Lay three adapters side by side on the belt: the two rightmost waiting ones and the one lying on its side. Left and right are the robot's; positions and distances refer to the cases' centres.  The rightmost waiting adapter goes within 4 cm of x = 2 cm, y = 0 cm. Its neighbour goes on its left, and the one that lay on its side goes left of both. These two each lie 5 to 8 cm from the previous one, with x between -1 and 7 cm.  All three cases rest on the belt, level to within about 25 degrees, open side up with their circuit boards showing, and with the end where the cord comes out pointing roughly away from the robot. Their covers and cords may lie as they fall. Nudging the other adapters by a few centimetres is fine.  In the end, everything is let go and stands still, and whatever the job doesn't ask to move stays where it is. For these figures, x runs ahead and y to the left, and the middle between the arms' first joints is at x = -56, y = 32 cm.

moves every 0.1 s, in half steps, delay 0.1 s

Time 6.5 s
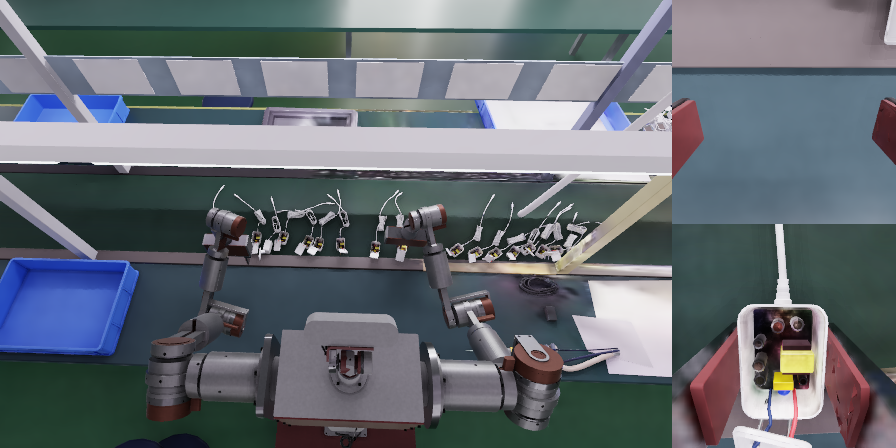C560 R558837420502598520599500488034e587801340 L400829402499600498600501496084e391805343

R611484529500494500490
R613496529500494500490
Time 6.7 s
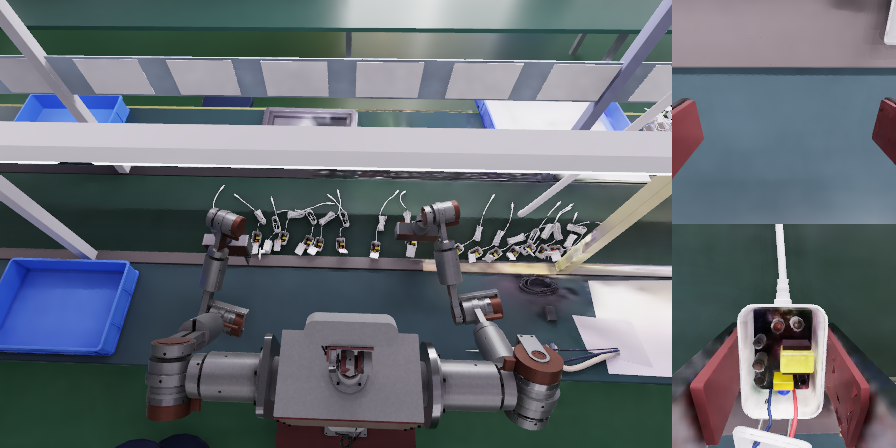C560 R570833423501598521600500493034e595800342 L400829402499600498600501496084e391805343

R586528521
R556552514
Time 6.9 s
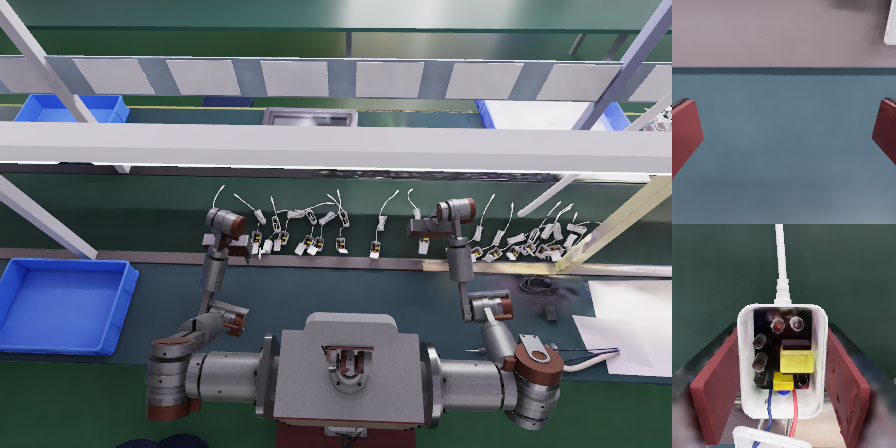C560 R582833426501598521600500495034e602799343 L400829402499600498600501496084e391805343

R527554504
R508544501
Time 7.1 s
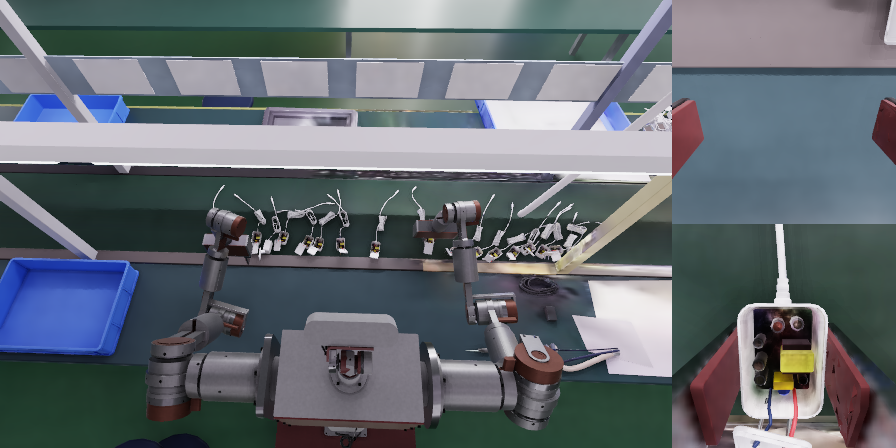C560 R586839427501598521600500494034e605801341 L400829402499600498600501496084e391805343

R500532500
R500524500
